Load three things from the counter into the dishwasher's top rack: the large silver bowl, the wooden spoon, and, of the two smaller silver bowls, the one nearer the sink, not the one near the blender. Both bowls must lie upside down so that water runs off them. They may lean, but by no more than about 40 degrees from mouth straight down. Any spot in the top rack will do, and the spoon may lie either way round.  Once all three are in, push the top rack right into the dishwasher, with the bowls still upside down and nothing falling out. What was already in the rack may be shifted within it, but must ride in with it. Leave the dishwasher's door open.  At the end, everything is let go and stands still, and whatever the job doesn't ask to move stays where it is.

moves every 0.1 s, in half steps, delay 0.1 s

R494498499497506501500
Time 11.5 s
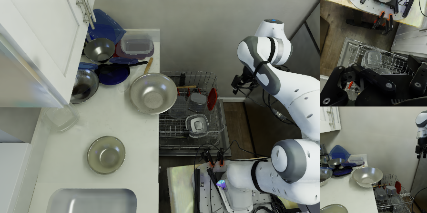C562 R603715385495595469406485468088e607637287

R485496498493514503500
R466492493486534508500
R447486491478552510500
R431478490468572513500
R420472493462586516500
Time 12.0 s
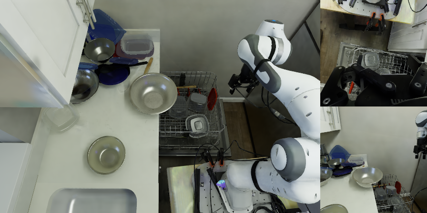C562 R596714382485592464403480490088e607637288

R414468494458596519500
R413466493456598518500
R412466491456600518500
R411466488456600518500
R408470481455600519500
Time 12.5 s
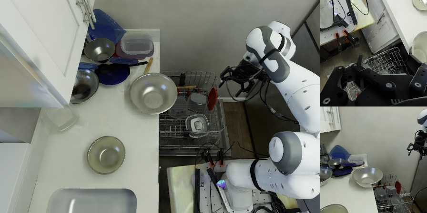C562 R579710382451578462419475553088e607637289

R409470477458602519500
R410472475459602517500
R407474471460604515500
R415476471464596513500
R425482470467588512500
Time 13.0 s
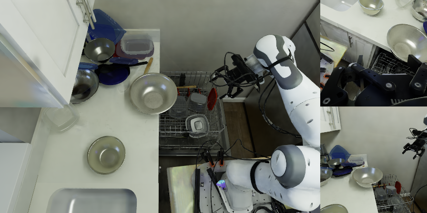C562 R564705381426563478462487592088e606638279

R447488472476570509500
R464492478484554507500
R483496485491536504500
R494498491496522502500
R499500497497514501500
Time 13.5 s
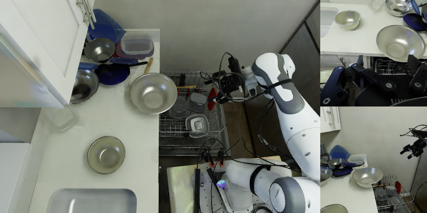C562 R554703377418558497496499600088e603643262

R502500501499510502500
R501498503499508502500
R499498502499508502500
R499498502500506500500
hold
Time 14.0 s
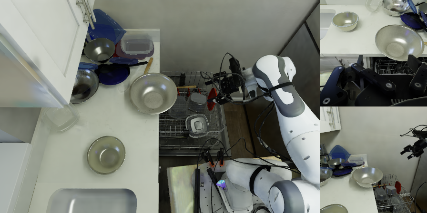C562 R554703377418557499499500600088e603644260

hold
hold
hold
hold
hold
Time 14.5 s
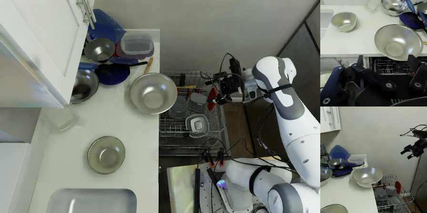C562 R554703377418558501501500600088e602644259

hold
R496508510494502501500
R494516517489506503500
R485540543474516508485
R479564565461522509485
R469592593445530513473
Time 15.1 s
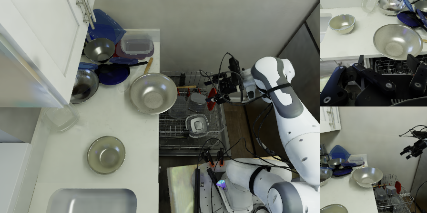C562 R553705379417556502507506600080e602643262

R463612614431536516482
R459622628425538519468
R457624638422540520476
R458614634427536519474
R459604625434532516483
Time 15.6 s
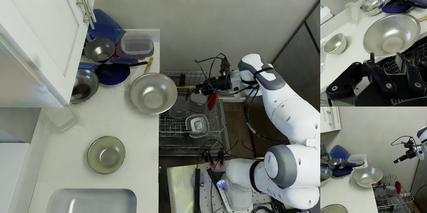C562 R547726398412547504531551580038e602638288

R464576600450522512488
R469554577464514509500
R478528552481506505500
R483510532492502502500
R487502520
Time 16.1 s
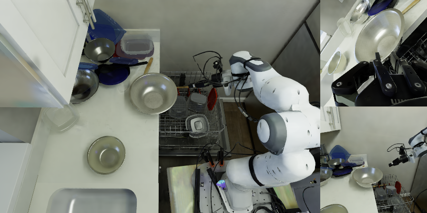C562 R544737410410542505536569563026e603639309

R489498514
R488500512
R489502510
R490504508
R495504509
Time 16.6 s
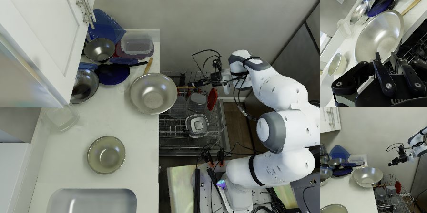C562 R542736411410542505536569563026e603639310

R499506506
R502504504
R503502502
hold
R502498497
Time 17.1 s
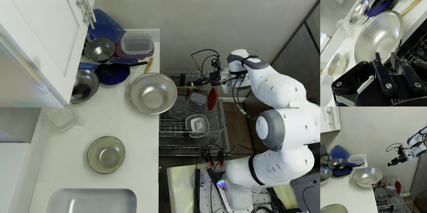C562 R542737412410542504535570563026e603640312

R500498496
R500498496
R500498496
R502498497
R502498497
R502498497
R499504494493500503500
R496508495489500507500
R487524494472502515500
R480540495458504523500
R471556501442508533500
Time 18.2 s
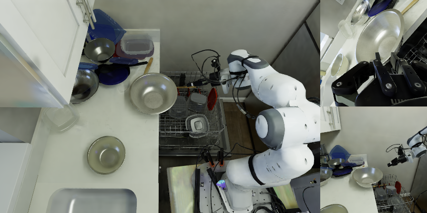C562 R541739410408539501533576556026e603641316

R466564510434510539500
R465570516430512541500
R464570520429512543500
R463560522436512538500
R463548522446510535500
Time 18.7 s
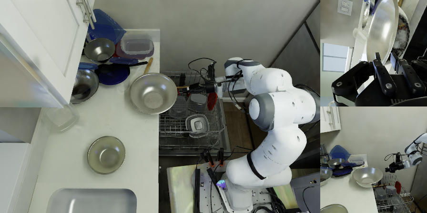C562 R535750409402520495519596521026e604647331

R460530520463508526500
R454512518474506519500
R453498516485504512500
R455490512492502509500
R463488510496502507500
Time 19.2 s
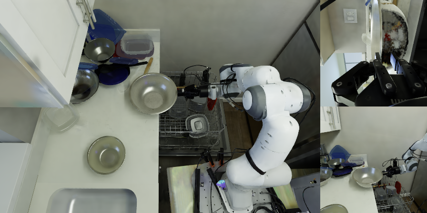C562 R527757410400507495507600501026e603655343

R472492511497504505500
R484496511
R490500513
R493500512497504501474
R494502510497504501474
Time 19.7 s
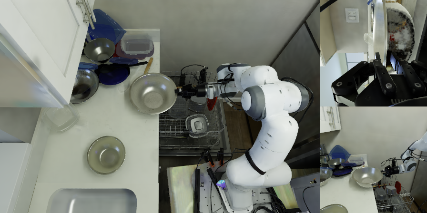C562 R525755410400506495506600501024e602655343

R494502510499504502478
R494502510499504502487
R494500510499504502492
R495498509499502502492
R497498505499502502492
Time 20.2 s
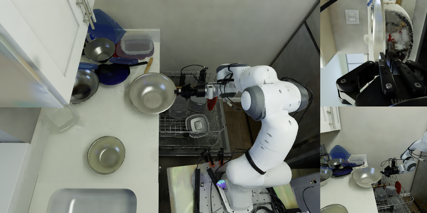C562 R524756411400506496506600500008e602655343

R500498504
hold
R503498502
R503498502
R504494500
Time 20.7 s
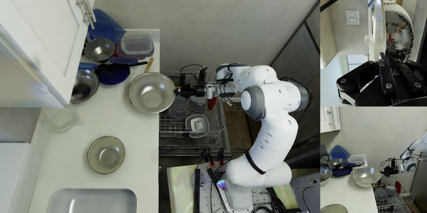C562 R524756411400505497505600500007e602655343

R503490499
R506474499
R507460497
R514436497505498496494
R519418493510498492500
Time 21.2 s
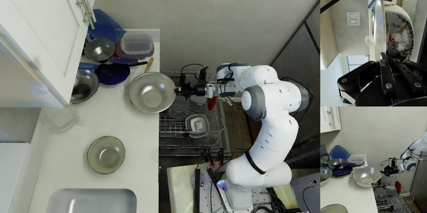C562 R524754413400505497505600499004e603654341

R531402488518496483500
R542396481524494472500
R553392474529494464497
R560390471534494460497
R559398466534496460497
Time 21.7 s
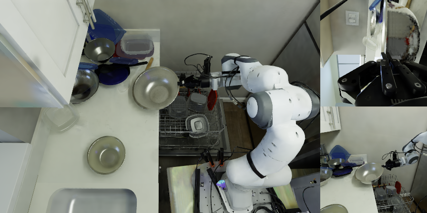C562 R530738416402520497519597513003e603647329

R554408462532496463497
R542432462524496472498
R532452463517496480498
R523476467510498487498
R516492470505498491498
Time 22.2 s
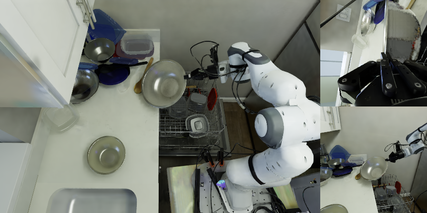C562 R536726415406535500534590527003e603640314

R512498472
R508498475
R507496476
R509494477
R508492479
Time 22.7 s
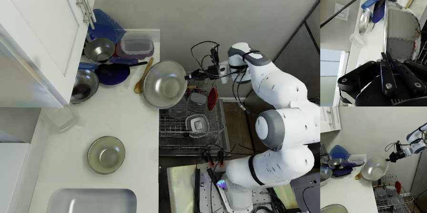C562 R537726414407537500536589528003e603639311

R505490484
R500492488
R498496492
R498500496
hold
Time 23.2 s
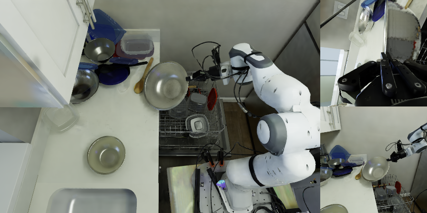C562 R538725412408538501537588529003e603639308

hold
R500502504
R498502503
R498502503
R498502503
R498502503
R498502503
R498500503
R500500504
R500498504
R500498504
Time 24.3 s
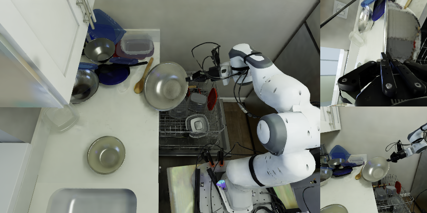C562 R538726411408538500537589529003e603639308

R500496504
R500496504
R499496502
R499498502
hold
hold
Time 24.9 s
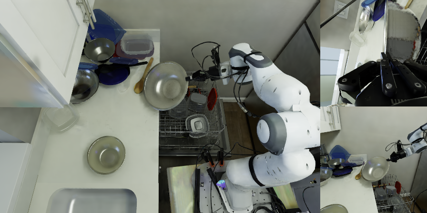C562 R538725412407538500536589529003e603639308

hold
R507496500500498496498
R515492498502498489498
R537480497508494472498
R554466496513494459498
R574452494520490444498
R586440494526490434498
R586444494534484434498
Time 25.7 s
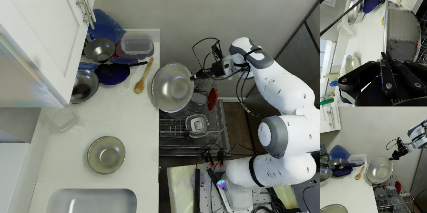C562 R547722411420559495553575540003e603638304

R581452498537480436498
R570472501539470444498
R561488504540462450498
R553502509541450457498
R549510511542442462498
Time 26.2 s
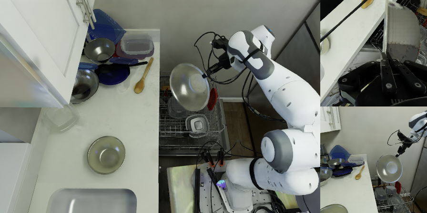C562 R561716410447584496562543566003e602637295

R545514514543438465498
R543514515543434468498
R536516518546434472498
R532518517546434474498
R525524517546436482498
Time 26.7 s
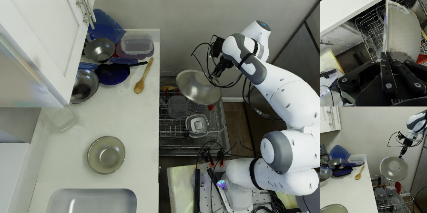C562 R570720411465594498535515592003e602637294

R520532513546438486498
R517540510546438493498
R515544509546440498498
R513546510546440502498
R510544511544442506498
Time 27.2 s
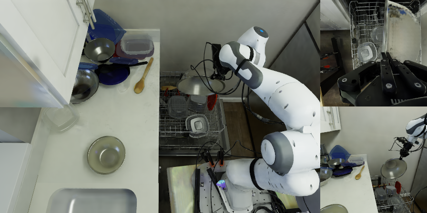C562 R574727415468595506501494600003e602637294

R505542510544442508498
R503542514544442508498
R503550518546444509498
R503558523548448510498
R500578531551454513498
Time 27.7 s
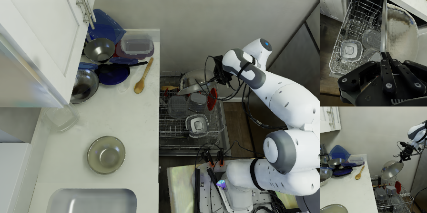C562 R575736418458589514463469588003e604637296

R500594535554460515498
R498608538556470516498
R502592532547482512498
R504594531545488511498
R508574526536492506498
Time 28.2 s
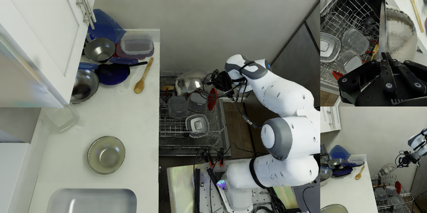C562 R574753423442576529455440566003e604639307

R502586532540494511498
R502574527534498507498
R495598535539498512498
R497578528530496509498
R482598541533496511498
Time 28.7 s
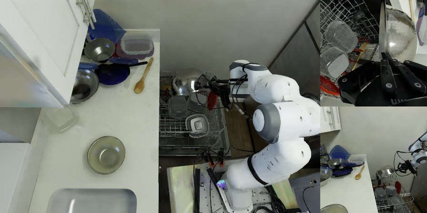C562 R572768428434562542460423550003e602643322

R471616550535498512498
R448632557533500511498
R436646559528502508498
R422648558520502503498
R410644555513502501498
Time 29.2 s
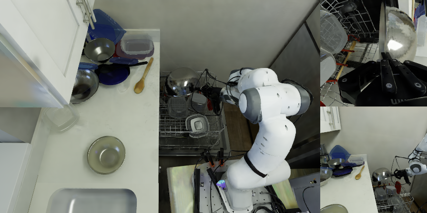C562 R562789436429547552467412535003e598656343

R410634548510502499498
R414628541507502497498
R426624532
R435622526
R456622518
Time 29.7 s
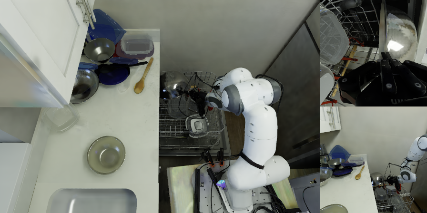C562 R548809443429545554467411531003e591673358

R470622510
R485620505
R494616501
R500600500
R500586500
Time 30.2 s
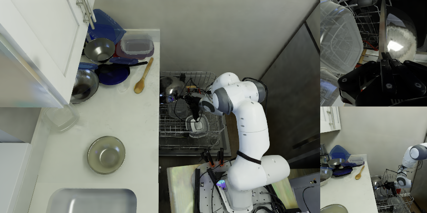C562 R543830445429545554467411531003e587690366

R503566499
R503552499
R504536498
R504526498
R505516496
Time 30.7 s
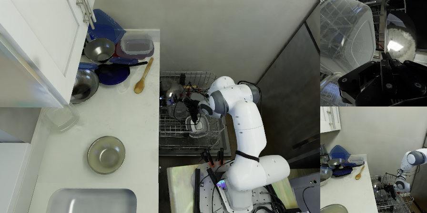C562 R543841445429545554467411531003e586701369

R506510494
R506506494
R505504491
R505502491
R504502490
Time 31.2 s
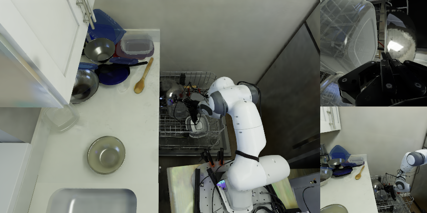C562 R543843446429545555466411531003e586702370

R501500491
R499498490
R500498493
R499496494
R500496496
